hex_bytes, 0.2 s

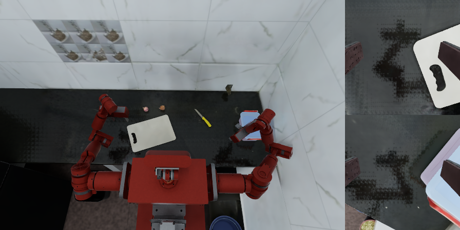R 399 1080 421, -2 97 23, 81 -11 57, 94. L -361 1114 543, 2 100 7, 100 -2 -7, 89. Camera 1208, -1 89 46, 100 1 0

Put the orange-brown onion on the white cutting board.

800800800800800800000942A4681980089587E22B
